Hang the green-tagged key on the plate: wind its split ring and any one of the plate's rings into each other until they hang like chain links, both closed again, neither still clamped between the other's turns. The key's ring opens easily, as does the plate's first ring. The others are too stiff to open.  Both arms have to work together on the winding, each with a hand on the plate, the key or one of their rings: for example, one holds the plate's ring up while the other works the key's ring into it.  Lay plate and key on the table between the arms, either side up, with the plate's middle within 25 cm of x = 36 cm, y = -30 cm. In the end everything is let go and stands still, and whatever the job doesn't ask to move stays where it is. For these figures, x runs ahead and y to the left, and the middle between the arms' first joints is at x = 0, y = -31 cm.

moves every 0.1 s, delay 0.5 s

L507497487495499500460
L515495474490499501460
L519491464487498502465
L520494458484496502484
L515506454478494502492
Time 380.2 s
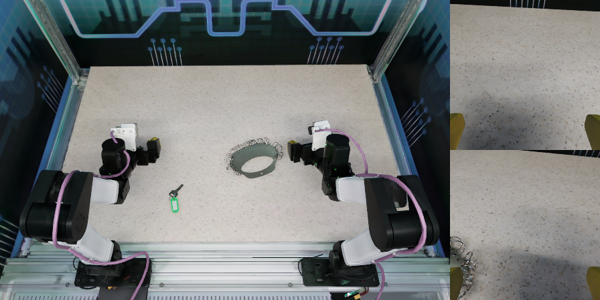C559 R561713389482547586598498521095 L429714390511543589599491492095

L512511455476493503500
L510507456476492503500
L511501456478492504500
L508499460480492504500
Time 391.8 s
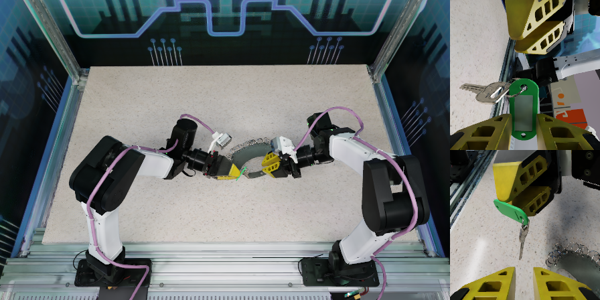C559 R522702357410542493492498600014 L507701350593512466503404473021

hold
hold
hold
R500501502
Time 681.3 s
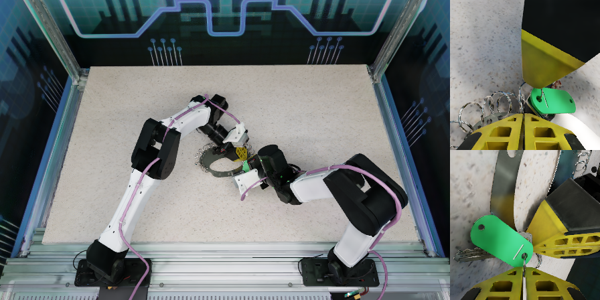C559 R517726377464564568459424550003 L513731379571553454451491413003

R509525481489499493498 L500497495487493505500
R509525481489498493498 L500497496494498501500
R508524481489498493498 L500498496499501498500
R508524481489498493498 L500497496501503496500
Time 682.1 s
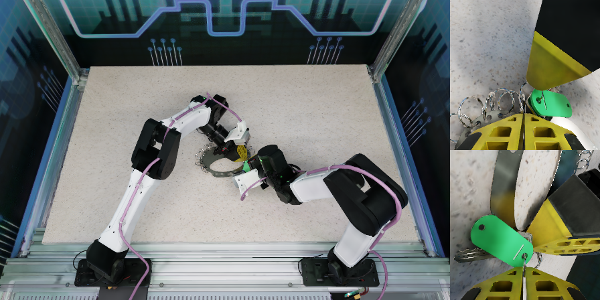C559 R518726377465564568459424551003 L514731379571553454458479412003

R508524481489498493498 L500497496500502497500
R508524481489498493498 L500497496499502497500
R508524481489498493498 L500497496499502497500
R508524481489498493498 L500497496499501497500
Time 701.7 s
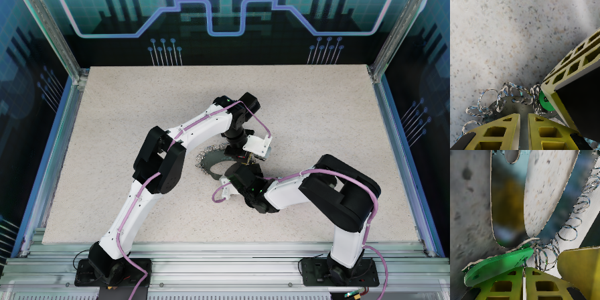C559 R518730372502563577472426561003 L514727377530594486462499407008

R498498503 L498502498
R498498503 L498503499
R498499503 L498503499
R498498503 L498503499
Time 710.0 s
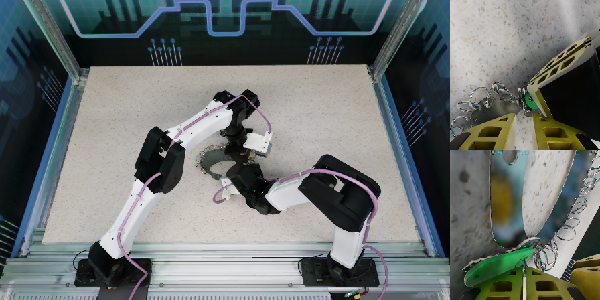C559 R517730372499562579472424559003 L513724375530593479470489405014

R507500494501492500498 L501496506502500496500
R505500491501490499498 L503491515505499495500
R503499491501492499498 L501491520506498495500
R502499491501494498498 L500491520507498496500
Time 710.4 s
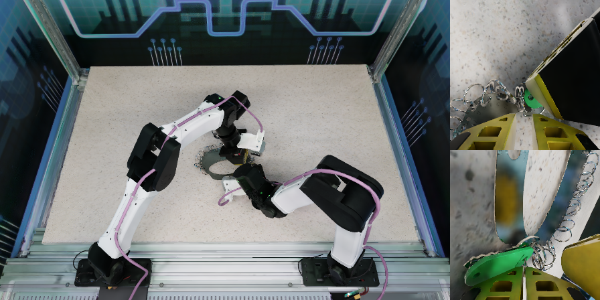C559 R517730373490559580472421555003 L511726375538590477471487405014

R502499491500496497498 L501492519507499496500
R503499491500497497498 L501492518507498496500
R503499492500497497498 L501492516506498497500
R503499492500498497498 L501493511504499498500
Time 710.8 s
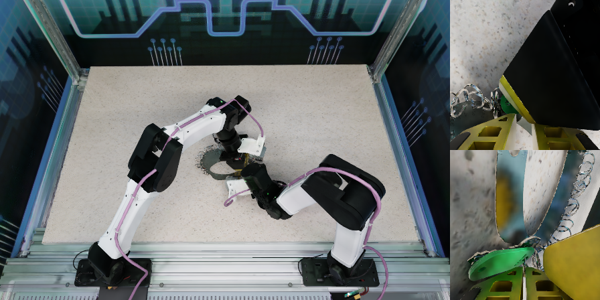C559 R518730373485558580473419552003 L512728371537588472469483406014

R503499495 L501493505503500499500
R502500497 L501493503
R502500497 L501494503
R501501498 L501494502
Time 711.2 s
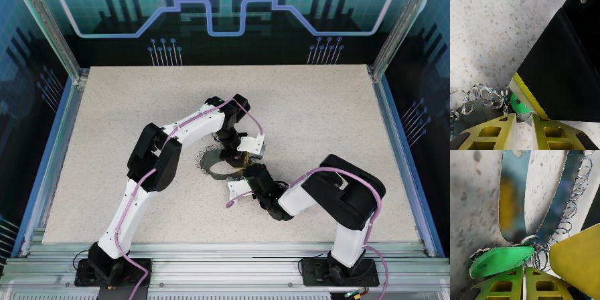C559 R518730373482557580471419551003 L512728373539588474470486406014

R501501498 L501494502
R501502499 L500496502
R502501500 L500498501
hold
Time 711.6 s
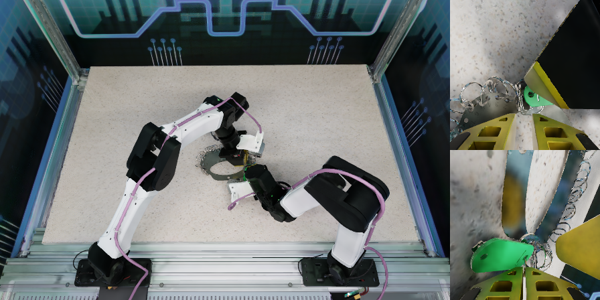C559 R518729372481557580470419550003 L512727374540588476470488405014

L499502499
L499502499
hold
hold
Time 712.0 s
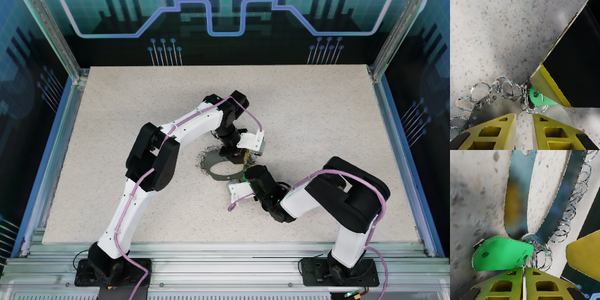C559 R518730371481557580469420551003 L513726375541588477470489405014

hold
hold
hold
hold
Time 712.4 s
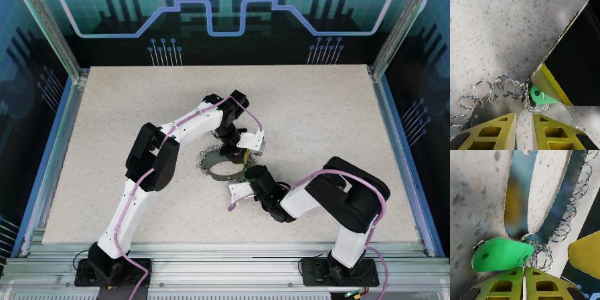C559 R518730371481558580469420551003 L512726375541588477470490405014

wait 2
R500500500500498502498 L500501499499500501495
R501500500499495504498 L499501499499500501495
R501499499499493506498
R499499500500491507498 L499503497
R497498500500490508498 L498503497
R495498500500489509498 L498503497
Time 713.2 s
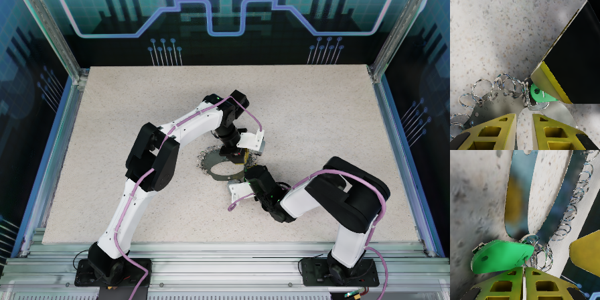C559 R519730371482558580468420551003 L512726375541588478470490405013

R494498500500489509498 L500503498500498502500
R494497499500488509498 L502504498502497503500
R493497499500488509498 L502505499503496503500
R493497498500488509498 L504505499504495503500
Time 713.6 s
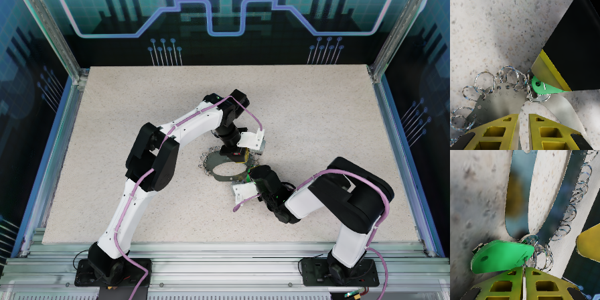C559 R521730371478557579469419550003 L513725376541588478470491405009

R493497498500487509498 L506504498505495503500
R493496498501487510498 L508501500506494502500
R492496499501490508498 L508497502506495500500
R490496499501492506498 L507496504505496499500
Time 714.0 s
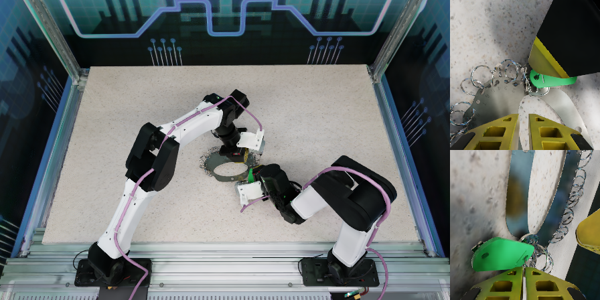C559 R522730371469556577471418549003 L512726376540589479471490405009

R490497499501493505498 L505496504504497498500
R491497500501494504498 L505497503503497498500
R493497501502496504498 L505497502503498498500
R494499500501497503498 L505497502503498498500
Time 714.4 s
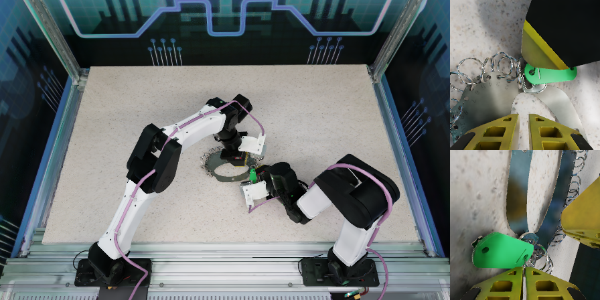C559 R523730371461555574473417548003 L512728374535592481474490404009

R496499500 L505497502502498498500
L504498501
L503500501
L501501500
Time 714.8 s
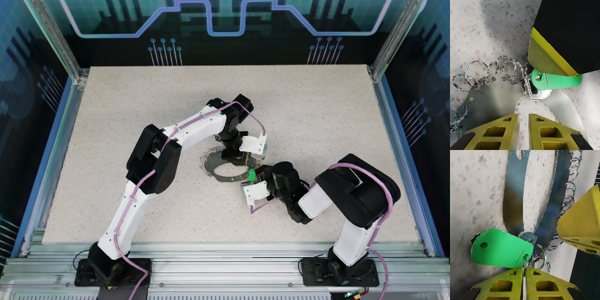C559 R521729371456554572473416547003 L512728375535592483475491403009

hold
hold
hold
hold
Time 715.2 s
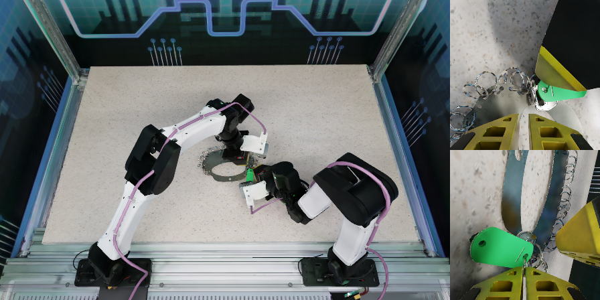C559 R520729370453552571474415545003 L513727375537592486477494403009

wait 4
R501502500 L500502497500499498500
R502502500 L500503496500497495500
R502503500 L501502495500495492500
R502502500 L506496498502493489500
L510492501503493486500
L512490503503492485500
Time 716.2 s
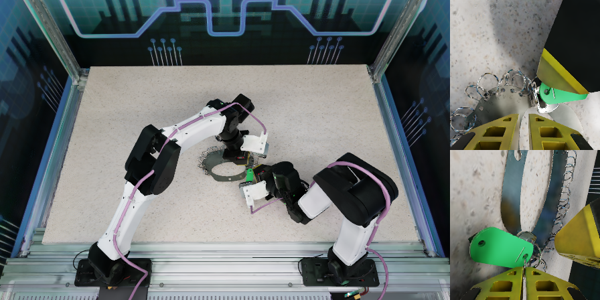C559 R520729370453552571474415545003 L513727375537592486478494403009

L513492505502495487500
L513494507502497490500
L512495507502498493500
L509497504501499495500
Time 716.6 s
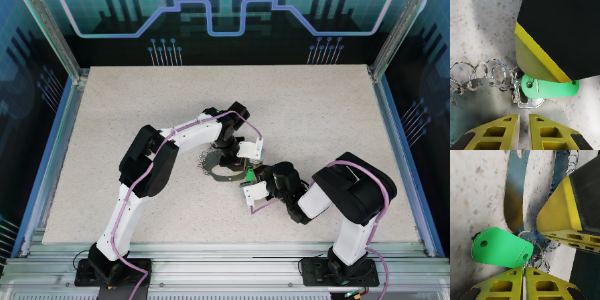C559 R520729371453552571474415546003 L511731371539591487482493402009

L507500502500499496500
L507501501499500496500
L506501500499500497500
L506501499499500497500
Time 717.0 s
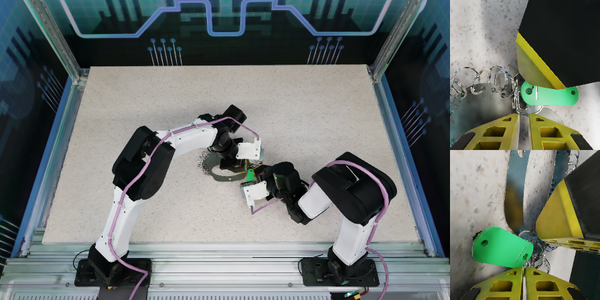C559 R520729371453552571474415546003 L513730372547588491486497401009

L506501499499501497500
L505501499499501497500
L504501499499501497500
L504501500499500497500
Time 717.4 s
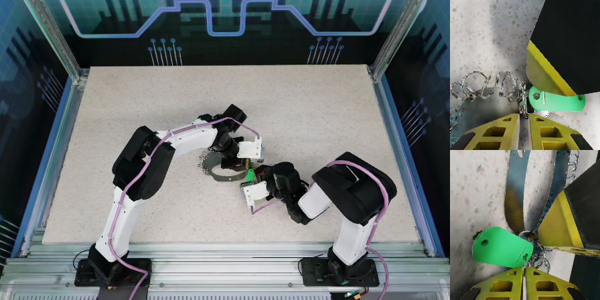C559 R520730371453552571474415545003 L514730372548587493488498401009

L503502499
L502502500
L501502500
hold
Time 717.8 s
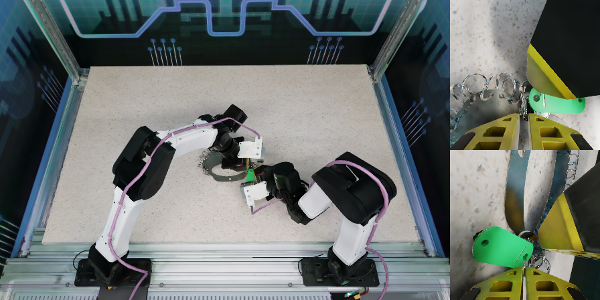C559 R520730371453552571474415546003 L514730372549587493488499401009

hold
L499502500
L499502500
L499502500
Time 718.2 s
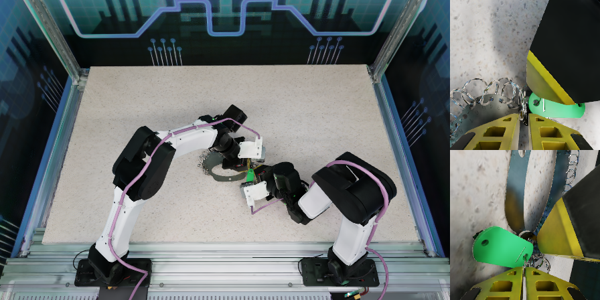C559 R520730371453552571474415545003 L515730372551586492487499401009

L499502500
L499502500
L499502500
L500503500
L500504501
L500504501
L500504501
L500504501
L500504501
L501504500
L501504501
L500503501
L500502501
hold
L500501500500500501495
L500501500500500501495
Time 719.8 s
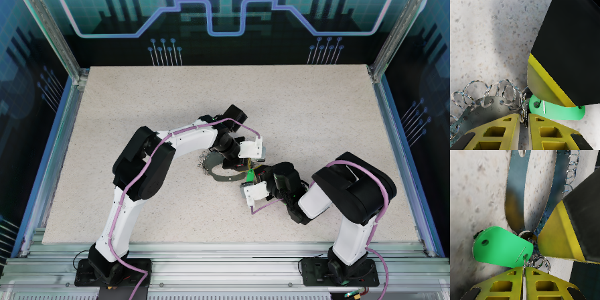C559 R520730371453552571474415545003 L515730372551586492487498401009

hold
hold
hold
hold
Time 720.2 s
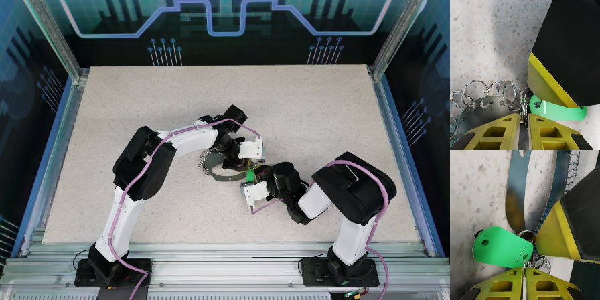C559 R520730370453552571474415546003 L515730372551586492487498401007

hold
hold
hold
hold
L499501500499500494500
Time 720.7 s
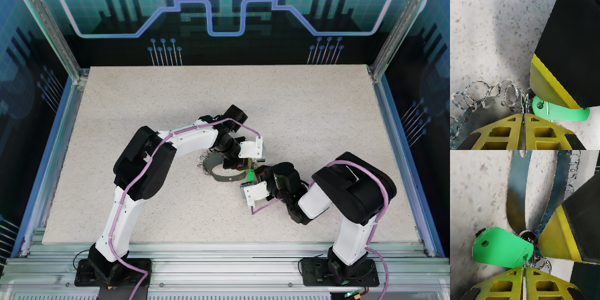C559 R521730370453552571474415546003 L516730373551585492487499401003

L498501500498500488500
L497502499497500482500
R498499500 L496502497496500479500
R498499500 L495501497496500478500
R498499500 L495501498497500479500
R498499500 L495502497497500479500
R498499500 L495502497497500479500
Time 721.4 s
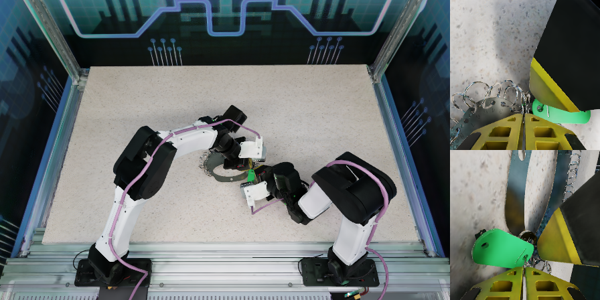C559 R521730371454553571474415546003 L517730373556582491487499401003

R498499500 L494502497497499479500
L494502497495500478500
L494502497495500483500
L494502497496501489500
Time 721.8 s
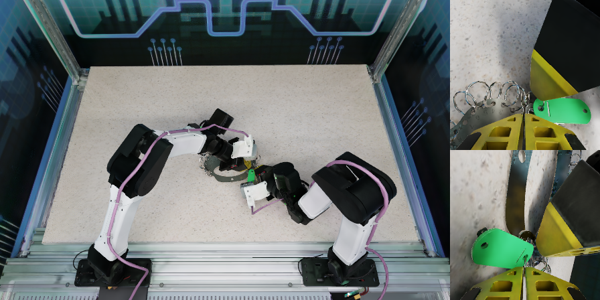C559 R521730371454553571474415546003 L517731373573567489486498401003

L494503496498500494500
L494503497498500496500
L494503497499500497500
L494503496
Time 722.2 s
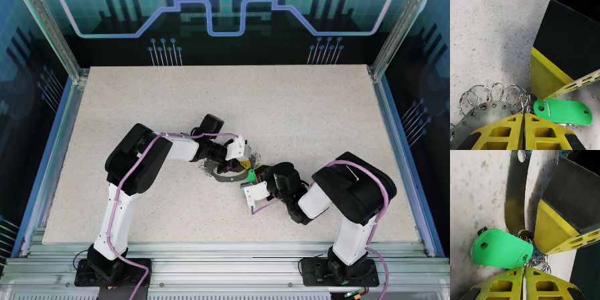C559 R521730371454553571474415546003 L516731373585552489487500401003

L494503496
L495503497
L495503497497500500500
R501499502 L496503497497500501500
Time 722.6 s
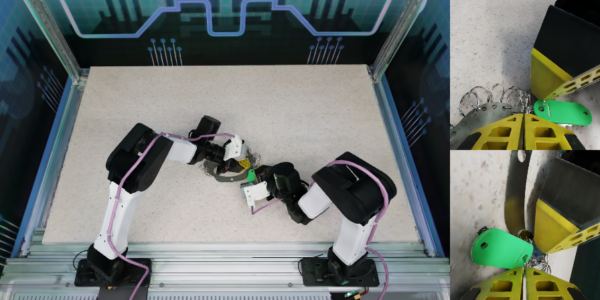C559 R521730371454553571474415546003 L516731373587547488487499401003

R501499502 L497503498
R501499502 L498503498
L498503498
R501499502 L498503499
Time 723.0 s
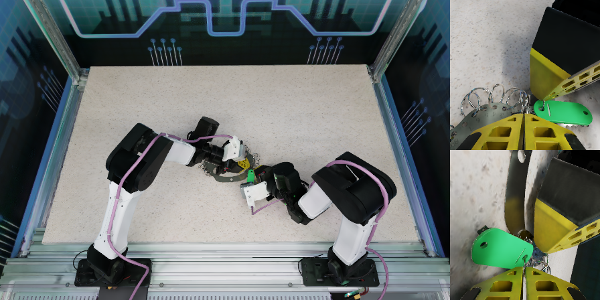C559 R520730370453553571474415546003 L516730373589545488486501401003

L498502499
L498502499
L499502499
L499502499
L499502499
L499502499
L499502499
L499502499
L499502499
L499502499
R502500501 L499503499
R503500500 L499503499
R504499500 L499503499
R504500500 L499503499
R504500500 L499503499499500501506
R504500500 L499503499499500501506
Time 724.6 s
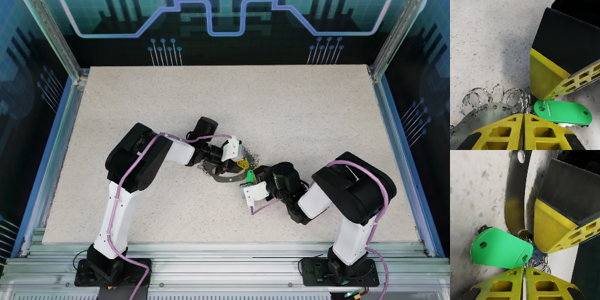C559 R520730370452553570474415546003 L515730373589544488486500401003

R504500500 L500503499499500501505
R504500500 L501503500
R504500500 L501503501
R504500500 L501502501
R504500500 L502501501502500508500
R504500500 L502500501503500514500
R503500500 L502499502504499520500
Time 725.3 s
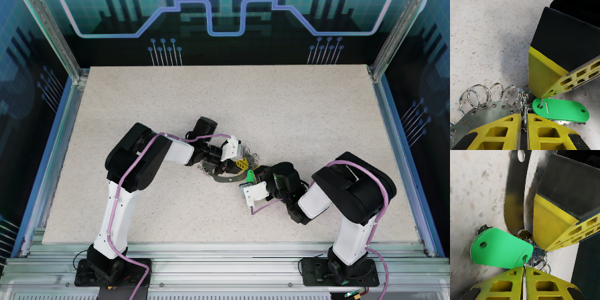C559 R520730370452553570474415546003 L515730372589544487486498401007

R502500499 L501499502506499523500
R501500499 L499498502507499526500
L498497502508499526500
L498496502509500526500
L498496502509500526500
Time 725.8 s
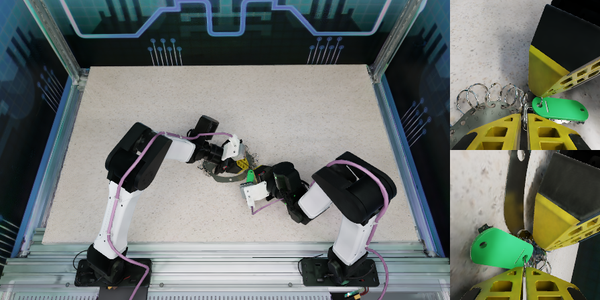C559 R520730370452553570474415546003 L515731372586548485485496401007

L498495502509501526500
L499495502509501525500
L500495503508501524500
L502494504507502522500
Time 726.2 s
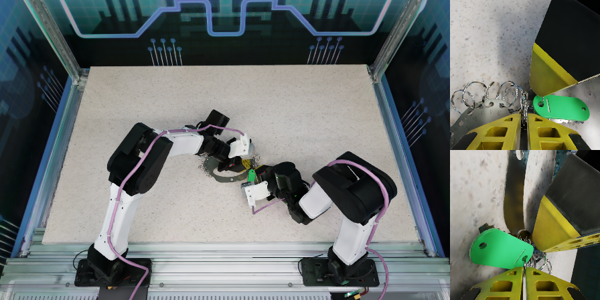C559 R521730370453552571475415546003 L516731373574566486487494401007

R499500499 L504493504506502515500
R498500498 L506492504506502507500
R498500498 L508491504506502500500
R497500498 L513488507506502496500
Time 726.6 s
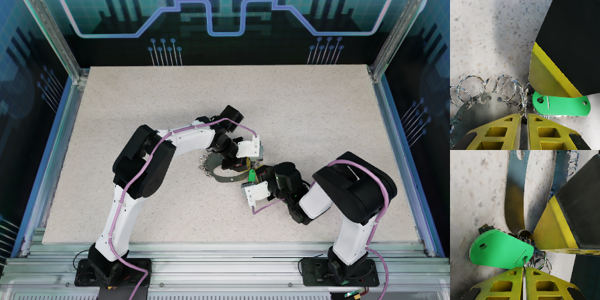C559 R521730370453552571475415546003 L515731372553584489489495401007

R497500498 L516486508507503494500
R497500498 L516486508507503494500
R497500498 L516487508507503494500
R497500498 L516487508507502494500
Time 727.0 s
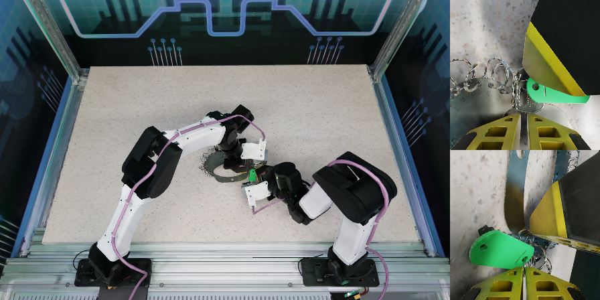C559 R522730371454552572474415546003 L512733371535593489490492401007

R498500498 L515487508506502494500
L515487508506502494500
L515487508506502494500
L513487508505501494500
L512488507504501494500
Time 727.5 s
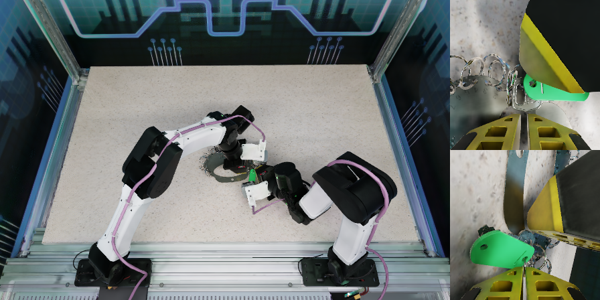C559 R522730371454552572474415545003 L512733371534593489490493401007

L512488507504501494500
L511488507503501494500
L511489507503501495500
R498501499 L510489506503500495500
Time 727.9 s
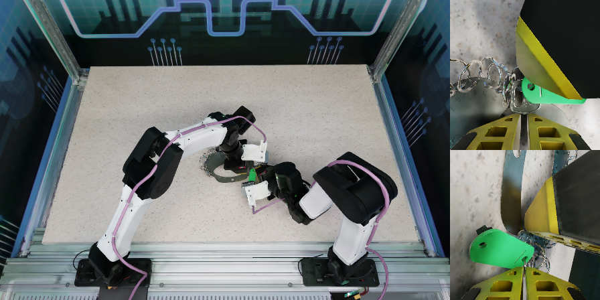C559 R522729371454552572475415545003 L512733371533594490489494401007

R497501498 L508492504502500496500
R496501498 L506494502501500497500
R496501498 L506494502501500497500
R496501498 L505494502501500497500
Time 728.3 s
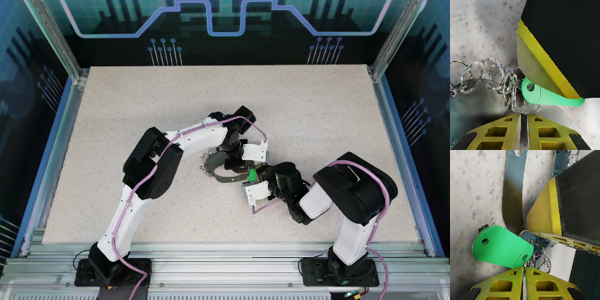C559 R522730371455552572474415546003 L513733372534594491488495401007

R497501498 L505495502501500497500
R497501498 L505495501501500497500
R497500498 L505495501501500497500
R497501498 L505495501501500497500
R497500498 L505495501
R497500498 L504495501
R497500498 L504496501
R496500498 L504497500
R497500498 L501500498
R505500504501503499498 L486509494496499507500
R508500506502505498498 L478513493494497510500
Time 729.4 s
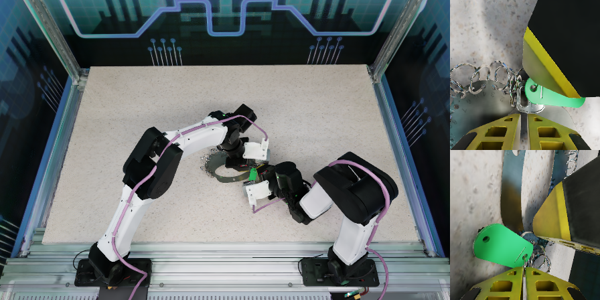C559 R523730371456552573475415546003 L514732373535593493488497401007

R500500500500500500498 L500500500500500500500
hold
hold
L497502498
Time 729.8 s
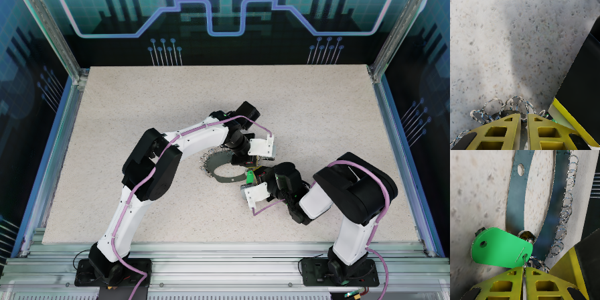C559 R520730369450553569474415546003 L521727375546589497485504401007

L496502497
L496503497
L496502497
L496502497
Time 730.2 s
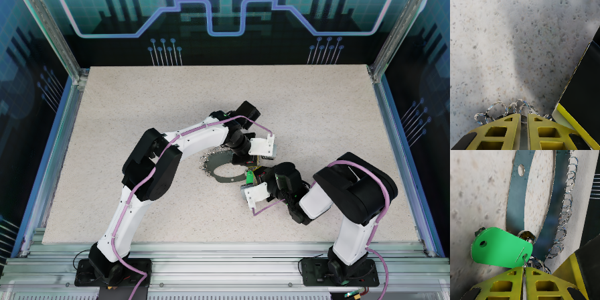C559 R519730369449553568474415546003 L522727375547588497485505401007

L496502497
L496502497
L495501498498500503500
L495499499497501503500
L495496502
L496496505500501501500
L493500505
L491502504500501500500
L489502504
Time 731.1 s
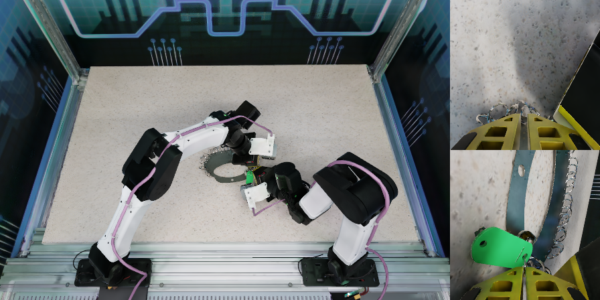C559 R519730369449553568474415546003 L522727375547588497485505401007

L487501504
L484501502498500499500
L483501500497500499500
L484501498497500498500
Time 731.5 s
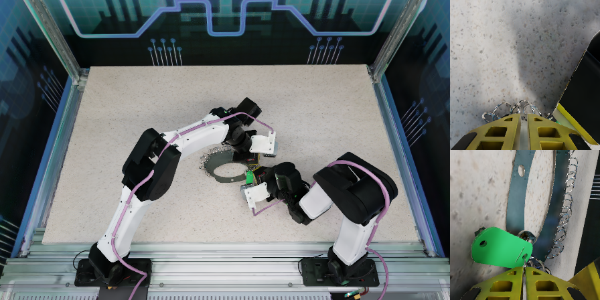C559 R519730369449553568474415546003 L522724375547588497485505401007

L485502497496499498500
L486503496496499498500
L488502497497499498500
L489502496497499497500
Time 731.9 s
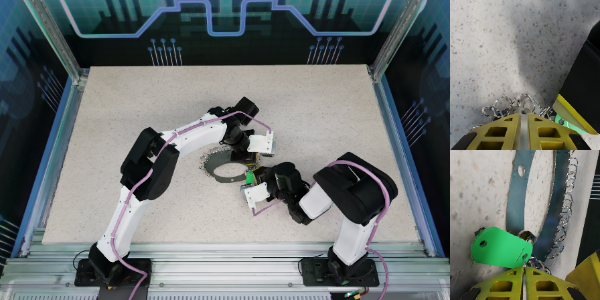C559 R519730369449553568474415546003 L520724376547588496485504401007

L490502496497499497500
L492502497498498497500
L494502499499498496500
L494504499500498497500
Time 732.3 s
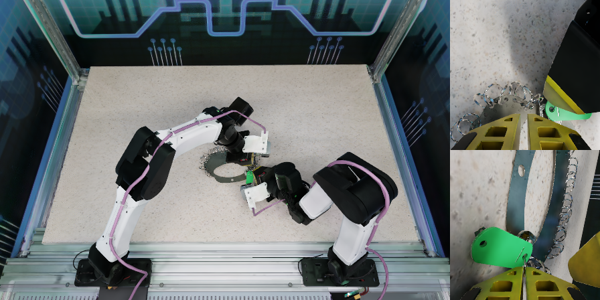C559 R519730369449553568474415546003 L517724374547588493486500401007

L494504499
L494505500500499499500
L496504501
L497503503
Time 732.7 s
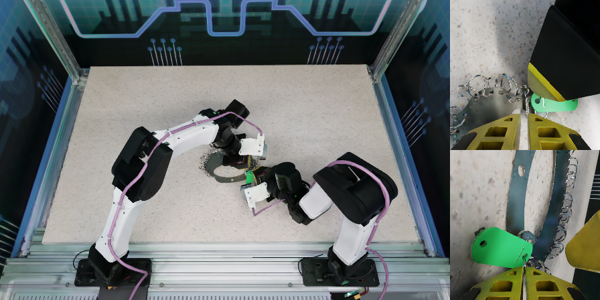C559 R519730369449553568474415546003 L514725371548587490486497401007

L497503503
L497503503
L497502503
L497502503
